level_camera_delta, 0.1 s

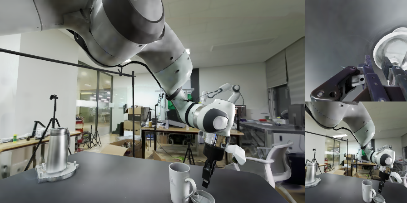R 223 298 537, -19 97 14, -60 0 -80, 20. Camera 353, 0 -8 100, 100 0 0

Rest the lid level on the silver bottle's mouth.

R500501498500501500499
